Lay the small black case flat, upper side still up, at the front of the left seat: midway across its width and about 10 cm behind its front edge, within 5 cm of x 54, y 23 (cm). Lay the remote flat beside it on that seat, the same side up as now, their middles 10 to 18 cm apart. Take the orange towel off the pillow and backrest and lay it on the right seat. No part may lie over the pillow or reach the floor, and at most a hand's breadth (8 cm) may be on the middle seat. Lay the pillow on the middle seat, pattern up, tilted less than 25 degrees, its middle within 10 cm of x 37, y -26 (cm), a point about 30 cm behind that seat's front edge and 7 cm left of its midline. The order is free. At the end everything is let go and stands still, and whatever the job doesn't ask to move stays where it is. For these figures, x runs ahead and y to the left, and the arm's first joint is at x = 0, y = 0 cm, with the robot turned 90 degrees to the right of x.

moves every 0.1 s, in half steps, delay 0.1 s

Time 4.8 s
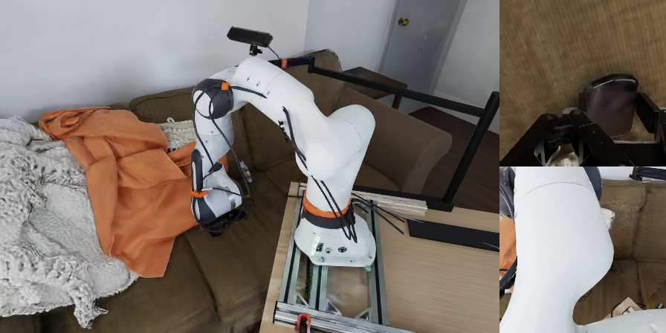C536 R470754488498600509403500474053e490588462

R507480474
R502466449500498500490
R492460435
R475462414501492498490
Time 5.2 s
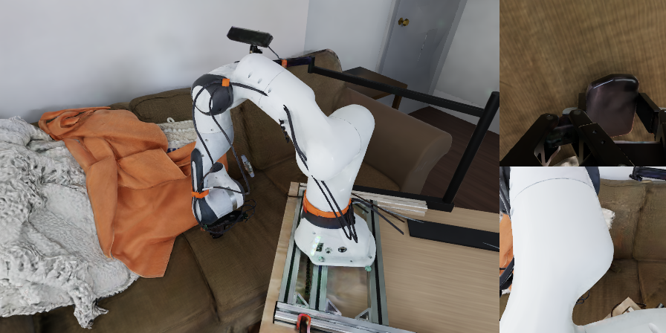C536 R471749480498600508404500473053e488583457

R461468403501486498490
R448470392502484501490
R448470390502486501490
R448470392502486501490
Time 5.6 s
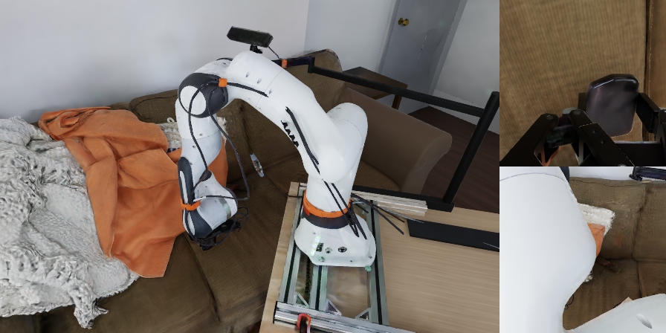C536 R461744458497600508407500462053e481577441

R444470392501486498490
R438478393501486498490
R435484398501486498490
R426496404500488500490
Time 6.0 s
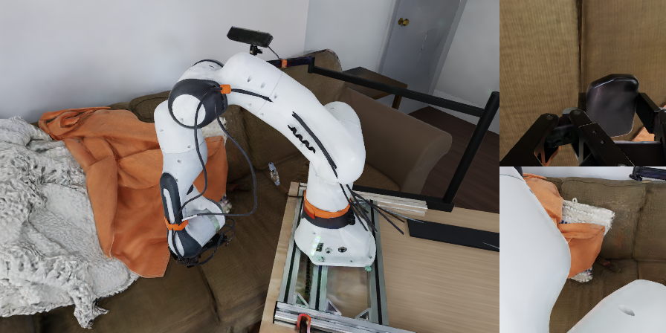C536 R449739435496600508412500452053e477573420

R422502407500488500490
R415508411502488501490
R413514410503490499490
R411516409501490498490
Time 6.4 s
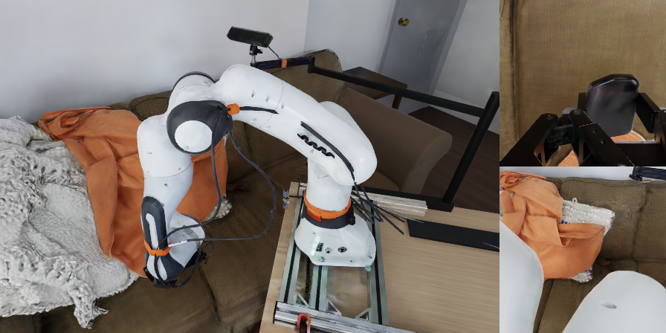C536 R432740415495600507417500444053e477576401

R410514411500488500490
R414512415500488500490
R419514419500490500490
R430518431503492499490
